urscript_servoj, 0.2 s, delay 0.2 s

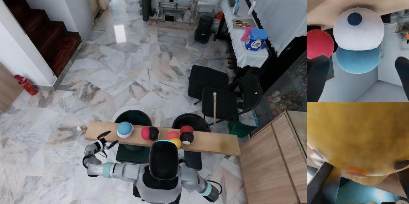R joints 10 -47 46 -19 28 -23 -22, 223 -84 824, 89 40 -20, 39 -92 -10, 55. L joints -8 87 -55 35 89 46 66, 239 308 874, 70 -62 -35, 69 72 10, 75. Camera -145 27 1869, 57 3 -82, 7 -100 1
servoj([0.1780, -0.8203, 0.8051, -0.3357, 0.4956, -0.3980, -0.3867]) # right
rq_move(68) # right
servoj([-0.1445, 1.5098, -0.9577, 0.6132, 1.5468, 0.8115, 1.1489]) # left
rq_move(0) # left

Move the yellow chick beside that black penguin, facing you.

servoj([-0.0004, -0.6884, 0.8151, -0.3595, 0.5417, -0.1059, -0.5377]) # right
rq_move(119) # right
